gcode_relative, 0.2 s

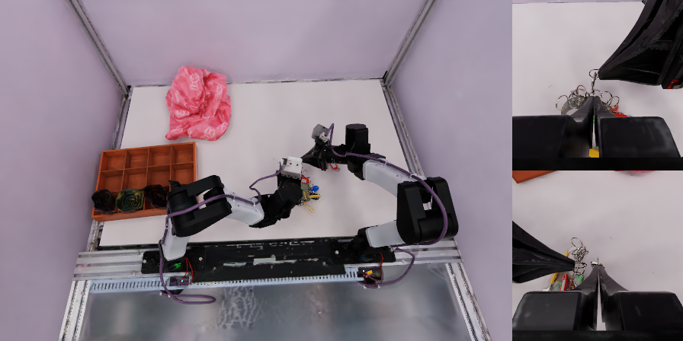R 301 -133 110, 32 88 -34, 94 -34 -1, 3. L 263 -102 100, 92 -35 -15, -33 -93 14, 2. Camera -177 47 947, 47 -2 -89, -5 -100 0

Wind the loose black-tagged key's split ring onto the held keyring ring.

T1 G91 G1 X-0.3 Y0.0 Z-0.3 A0.0 B0.0 C0.0 S0.0
T2 G91 G1 X-0.4 Y-0.2 Z-0.3 A0.0 B0.0 C0.0 S0.0
